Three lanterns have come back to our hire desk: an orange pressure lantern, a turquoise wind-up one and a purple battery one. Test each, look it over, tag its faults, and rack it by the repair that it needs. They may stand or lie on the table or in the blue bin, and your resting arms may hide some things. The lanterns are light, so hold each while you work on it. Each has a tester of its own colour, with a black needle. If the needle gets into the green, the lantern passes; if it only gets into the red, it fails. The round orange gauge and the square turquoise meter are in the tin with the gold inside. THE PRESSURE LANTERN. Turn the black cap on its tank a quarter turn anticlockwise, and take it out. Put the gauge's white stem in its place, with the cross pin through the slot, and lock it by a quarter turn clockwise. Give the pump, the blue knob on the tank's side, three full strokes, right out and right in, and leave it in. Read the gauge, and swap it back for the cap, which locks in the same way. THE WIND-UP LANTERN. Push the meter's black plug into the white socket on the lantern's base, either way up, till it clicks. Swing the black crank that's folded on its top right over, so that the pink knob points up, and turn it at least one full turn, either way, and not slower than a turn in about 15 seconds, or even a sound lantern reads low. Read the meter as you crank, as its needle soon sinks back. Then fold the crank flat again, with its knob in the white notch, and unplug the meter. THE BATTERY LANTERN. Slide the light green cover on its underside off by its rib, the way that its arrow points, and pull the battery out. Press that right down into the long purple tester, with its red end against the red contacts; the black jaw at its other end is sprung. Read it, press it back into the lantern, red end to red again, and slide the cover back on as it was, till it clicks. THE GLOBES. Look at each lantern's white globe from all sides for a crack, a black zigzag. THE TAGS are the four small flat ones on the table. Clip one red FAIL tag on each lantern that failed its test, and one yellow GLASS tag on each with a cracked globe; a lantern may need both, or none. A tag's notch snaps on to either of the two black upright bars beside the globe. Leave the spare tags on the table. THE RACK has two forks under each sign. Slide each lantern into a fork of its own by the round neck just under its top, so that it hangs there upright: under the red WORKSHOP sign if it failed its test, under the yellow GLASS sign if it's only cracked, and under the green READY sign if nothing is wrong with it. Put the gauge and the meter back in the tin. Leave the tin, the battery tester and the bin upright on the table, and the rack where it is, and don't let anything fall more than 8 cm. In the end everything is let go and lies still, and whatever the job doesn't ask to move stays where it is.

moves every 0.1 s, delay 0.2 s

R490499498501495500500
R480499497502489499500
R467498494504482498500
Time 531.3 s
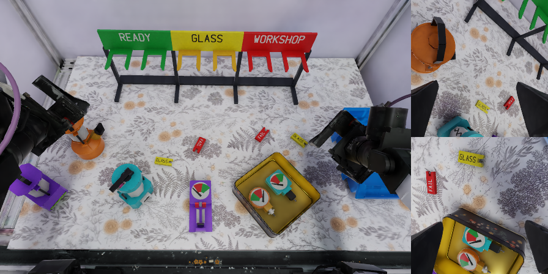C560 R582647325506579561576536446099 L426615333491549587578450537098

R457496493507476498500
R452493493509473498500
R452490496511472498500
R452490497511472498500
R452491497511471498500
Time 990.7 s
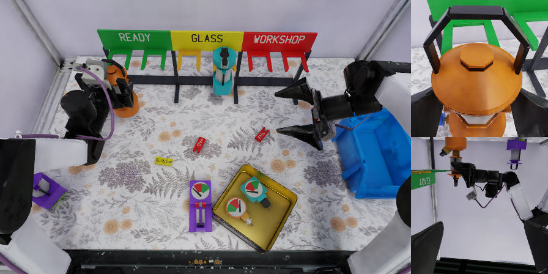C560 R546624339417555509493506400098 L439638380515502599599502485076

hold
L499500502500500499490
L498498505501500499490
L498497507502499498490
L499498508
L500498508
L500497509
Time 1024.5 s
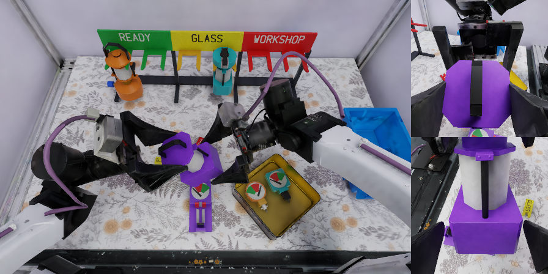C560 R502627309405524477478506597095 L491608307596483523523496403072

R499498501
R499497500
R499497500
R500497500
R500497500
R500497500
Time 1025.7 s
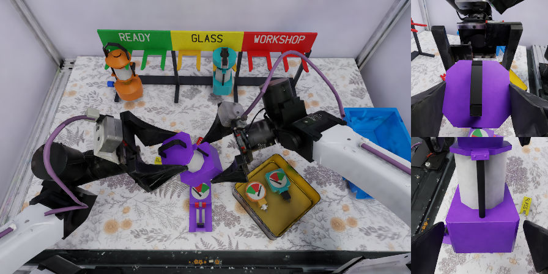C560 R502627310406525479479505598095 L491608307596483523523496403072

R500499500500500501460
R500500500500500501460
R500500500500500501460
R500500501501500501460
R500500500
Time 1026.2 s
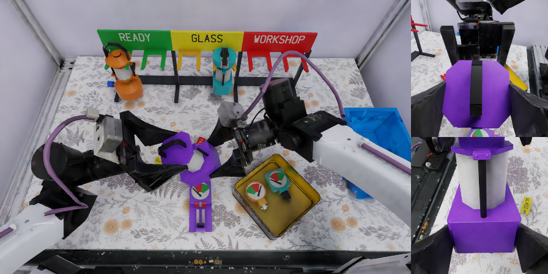C560 R502627310406525478479506598068 L491608307596483524523496403072

R500500500
hold
hold
hold
hold
L501501500500500500526
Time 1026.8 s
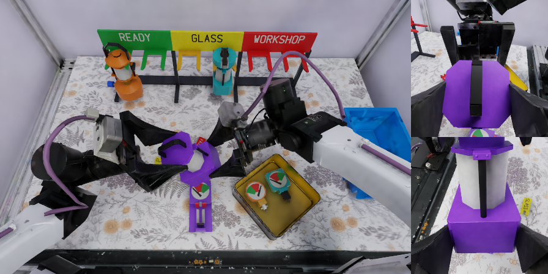C560 R502627310405525479479505598068 L491608307596483524523496403072

L501501500500500500526
L500501500500500500525
L500503501
L501505501
L501505501
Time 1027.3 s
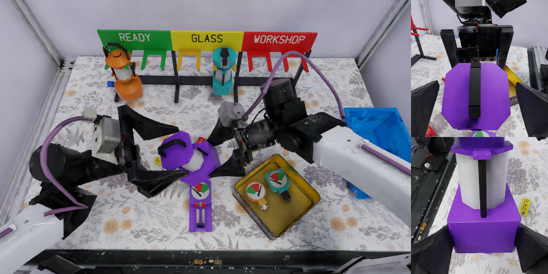C560 R502627310405524479479504598068 L491607307596482523523498403096

L500505501
L496506500
L492507499498501500500
L486508497
L482506495
L479504492
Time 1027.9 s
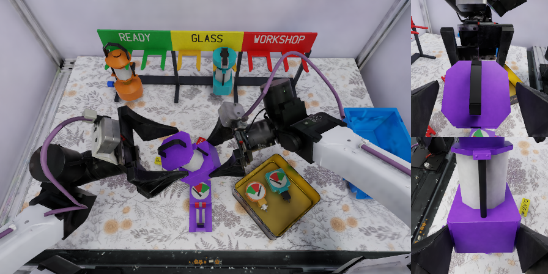C560 R502627310405524479479504598068 L490608307596482524523497403096

L478501489502503499500
R501498503496503498490 L476501487502503500500
R503497506493506496490 L475502487502504501500
R505496510489512493490 L480501489500502500500
R506494513486516491490 L485500492498501499500
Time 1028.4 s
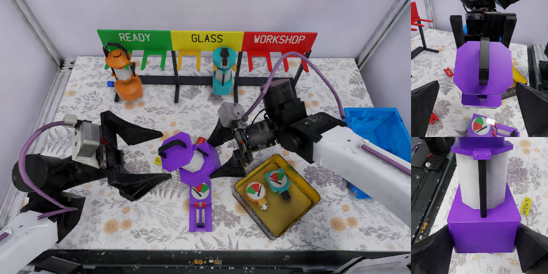C560 R502628309405525479480506598068 L481610307595482526525495403096

R507491517484519490490 L494499496495500497500
R508488519484521491490 L498497500494498496500
R508487521484523492490 L502497504493497495500
R508485521484524493490 L503496508492495495500
R508484522484524494490 L504496511491494494500
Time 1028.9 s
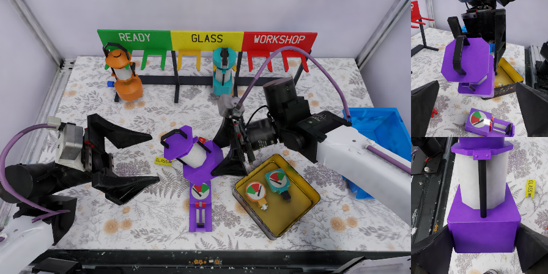C560 R504629312406532489497524597068 L477610305594481527525491404096

R508484523484525495490 L506496511489494494500
R507484524485525496490 L507495513489493494500
R507483524485526497490 L507494514489493494500
R507482524486526498490 L507493515490492495500
R507480525486527499490 L507491516491492495500
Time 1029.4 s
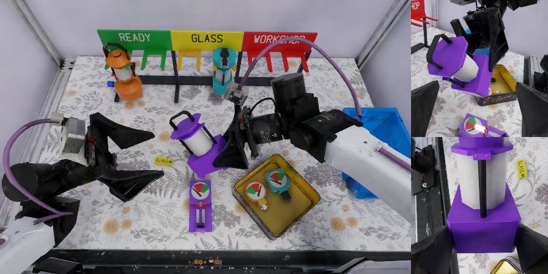C560 R508628316409540504523543587068 L479609307592478533530481406096

R508479525487527500490 L508490517492492495492
R508479526488528501490 L509487518493492495492
R508479526488528503490 L510488519493491495487
R508478527489528504490 L511489519493491496492
R508479527489528505490 L512492520492490496487
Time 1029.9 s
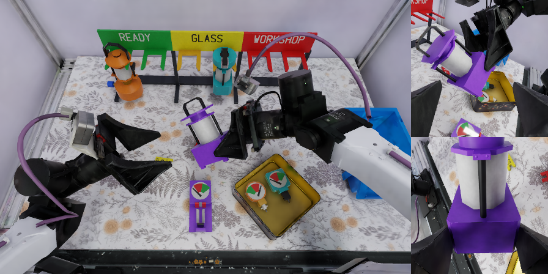C560 R511627320414547520547557567068 L482609311588479542535469412088

R508479528490529506490 L513495521492490497491
R508479528491529507490 L514497523492490497484
R508479528492529508490 L515498523493489498489
R508479529493529509490 L515498524494489498484
R509481529493530509490 L516498523496488498491
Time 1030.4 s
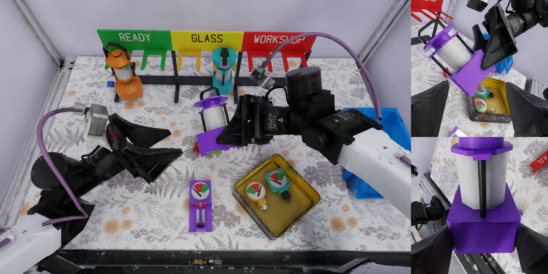C560 R514625325421551534562568540068 L487610315583481552541459419069

R510483529493530510490 L517499523497488499483
R510484529493530511490 L518500523497488499488
R511483529494530512490 L518498523499487499483
R511482530495530513490 L517498524500487500490
R511481530496530514490 L517498523501487500487
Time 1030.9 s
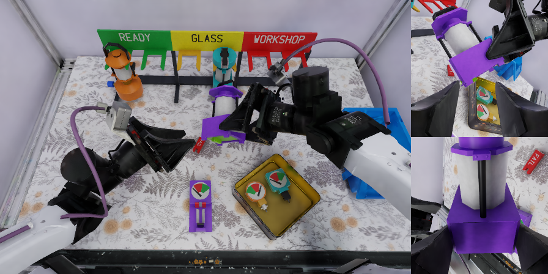C560 R517623329430553548564576510068 L494615320577487562550451429045

R511479530497530515490 L517495523502487500492
R512478531498530516490 L517493522503487500495
R512477531498530516490 L518491521504487500500
R509478527501524513490 L517490521505488500500
R507478523504517510490 L516488520505489500500
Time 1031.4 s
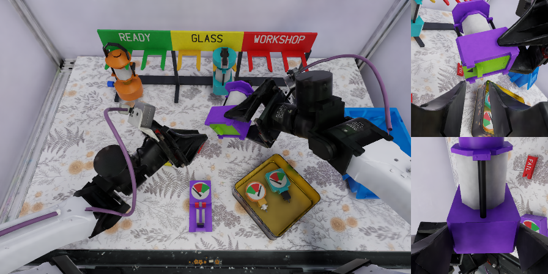C560 R520622334441553560555582482068 L501622326569495573560448439031

R504480519506512507490 L513487519505491500500
R503481516508509505490 L511483517506493499500
R503481515508507504490 L510482515506496499500
R503481515509506504490 L511483513506498499500
R502482514508505504490 L512483511506499498500
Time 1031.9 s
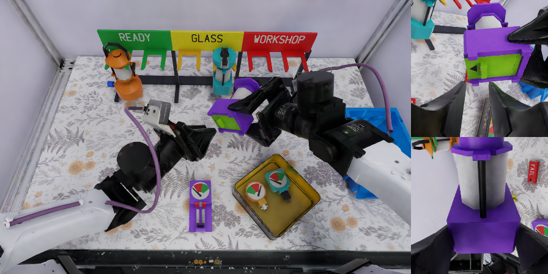C560 R522621337446553565547583471068 L505624331560497580568450447031

R500485511507504503490 L512484511505500498500
R500489507505502502490 L512483510505500498500
R500494504503501501490 L511482508506500498500
R499498501 L509482506506500498500
L507485504505501499500
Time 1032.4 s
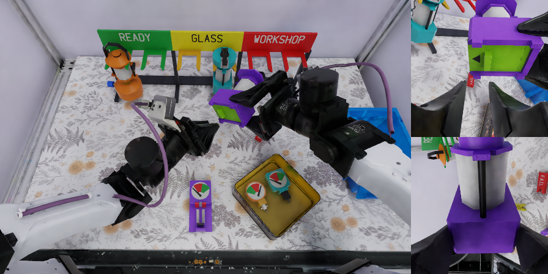C560 R522617340448547571543587474068 L507624334559497581569450448031

L508484503505501498500
R500502499 L508484503505501498500
R500502499 L507486502505501499500
R500502499 L505491500504501499500
R500502499 L502495500
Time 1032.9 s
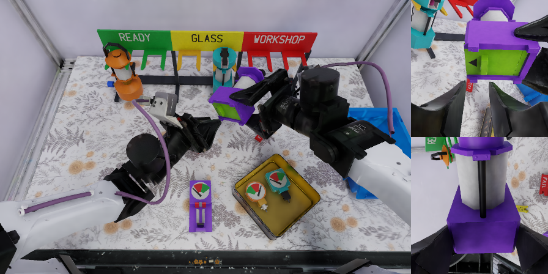C560 R522616340448546572542587476068 L508621335558495581569450447031

R500502499
R500502499
hold
hold
hold
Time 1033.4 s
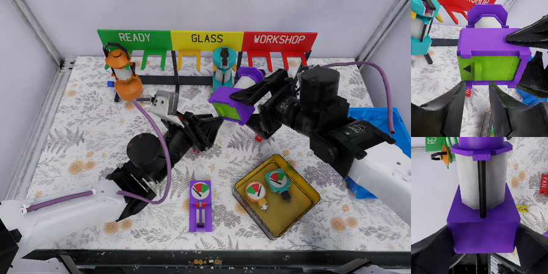C560 R522617340448546572542587475068 L509619336559492581568452445031

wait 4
L501500503499499501500
L503499505
L503499507499498501500
L504503508498498502500
L503508508497498503500
L504509508497499503500
L502509505497499503500
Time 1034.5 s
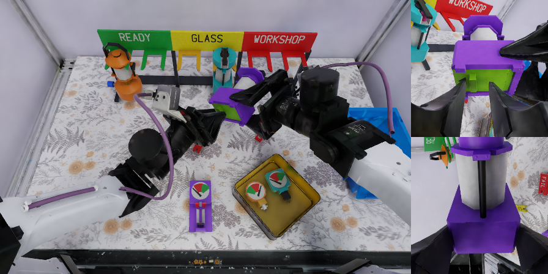C560 R522617340448546572543587475068 L510616338558490581568451445031

L500509503498499503500
L499508502498499503500
L498507501498499502500
L498507501498499502500
L498507501498499502500
L498507501498499502500
L499506501
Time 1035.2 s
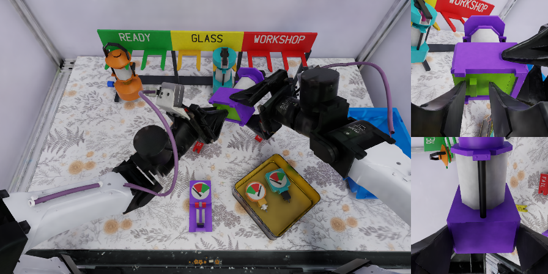C560 R522617340448546572543587475068 L511617339558491581569452446031

L499504501
L499503500
hold
hold
hold
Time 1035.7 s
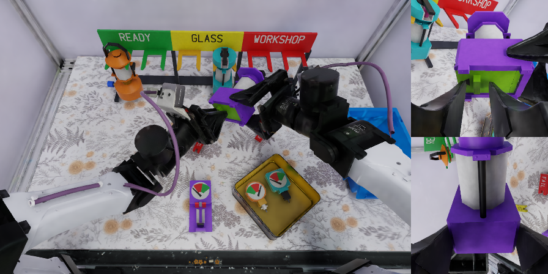C560 R522617340448546572543587475068 L511619339558493582570452447031

L500500500500500500469
L500500500500500500469
L500500500500500500480
L500500500500500500494
L500500500500500500494
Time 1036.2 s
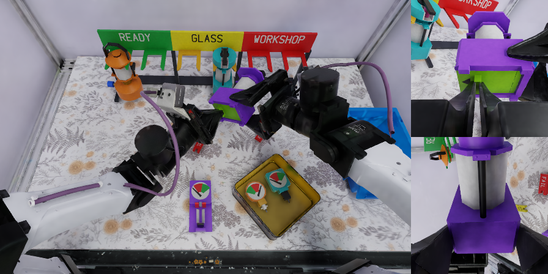C560 R522617340448546572543587475068 L511619339557493582570452447007

L500500500500500500494
R500498500 L496506503499498502494
R501496500501500500490 L491512506497495503494
R501494500 L488516508496494505494
R501493500502500501490 L486520510496493506494
R501492500 L485522510495492506494
R501491500 L483524511495491507494
R501490500 L482526511494490508494
R501489500503500501490 L480527512494490508494
R501489500503500501490 L480528512494490508494
R501488500503500502490 L479529513494489508494
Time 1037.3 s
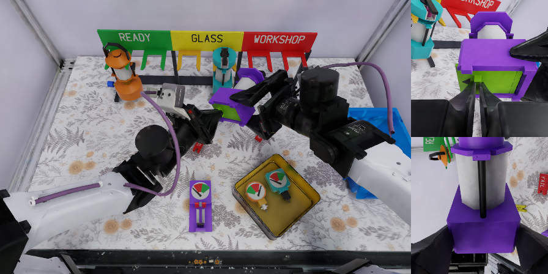C560 R522617340448547572543587475068 L511619340557494582571452448007

R501489500503500501490 L474530517495491507494
R501491500 L469532521496493506494
R500492500 L464534524496495505494
R499493499502499501490 L464532523498497503494
R498494498 L472524516499500501494
R498495498 L478518511500502500494
R497495498 L482513508501503499494
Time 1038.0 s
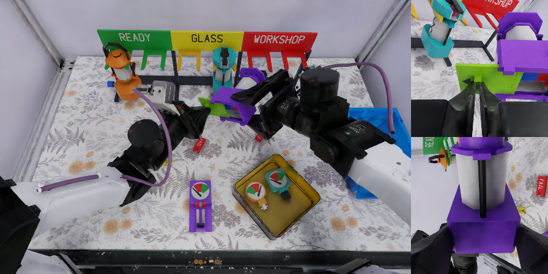C560 R523617341450547573543586474068 L503625347553497584574453452007

R496495498 L491506501502504498494
R497495498501498501490 L496502498503505497494
R497496498 L497500497503506497494
R497496499 L494501499503505497494
R497497499 L491503500502505497494
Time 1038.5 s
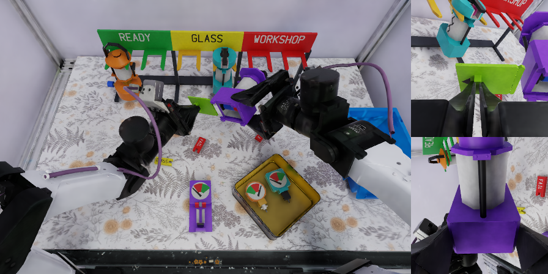C560 R523617341450547573543586474068 L497630351553498585574453452007

R498498499 L492503499502505497494
R498498500 L496502497502505497494
R499498500 L499500495501504497494
R499498500 L500500494501503497494
R499498500 L500500494500503497494
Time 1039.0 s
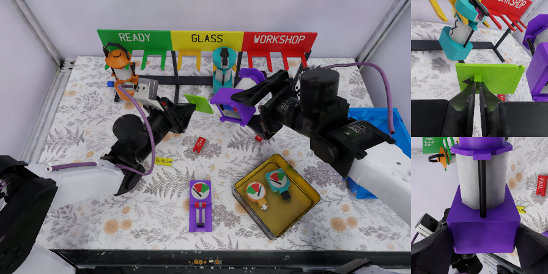C560 R523617340449547572543586474068 L495630353555496583573454449007

R498498500 L500500494500502497494
R499498500 L499501494500502497494
R499498500 L499501495
L499499497
L499498499
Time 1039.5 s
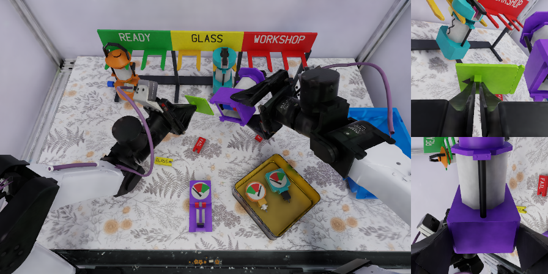C560 R523617341449546572543587475068 L495631352557495582571453448007

hold
hold
hold
hold
L494506499496500503494
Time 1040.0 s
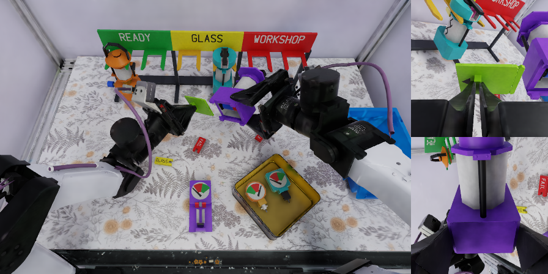C560 R523617341449546573543587475068 L495630351557493582570452447007

L488512498493500504494
L484518489486499507494
L483518479481499510494
L485514471478499511494
L486514468476499512494
L485525466473499513494
L484535466470498515494
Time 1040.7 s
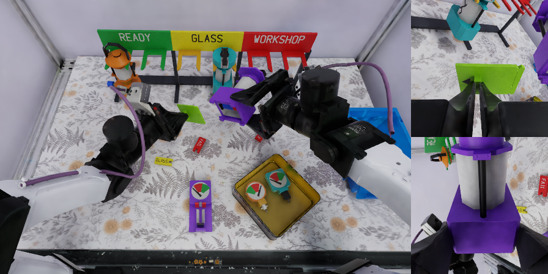C560 R523617341449546573543587475068 L489634347556510582574450455007

L483535465469498516494
L483529465471498516494
L485520466473498516494
L485515466475498515494
L485514465475498516494
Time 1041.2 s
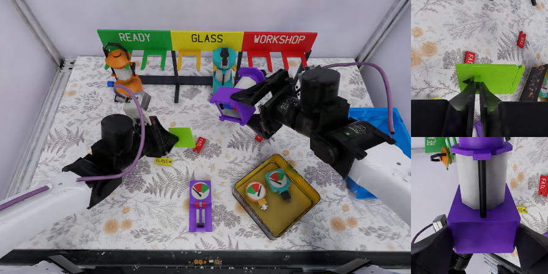C560 R523617341449546573543587475068 L482645335551545574583451473007

L484515462474499516494
L483515461475499517494
L482514460475499517494
L481516459475500518494
L481517459474500518494
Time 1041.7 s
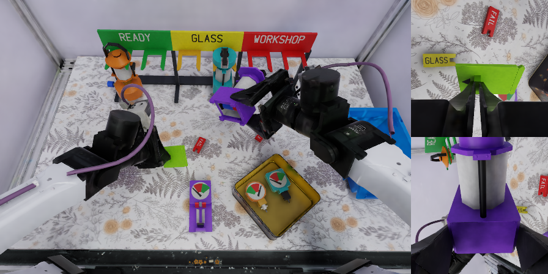C560 R523617341449546573543587475068 L477652325540571557590459487007

L480519459474500519494
L479519458473500520494
L479517457474501520494
L478515457475501520494
L478515457475502520494
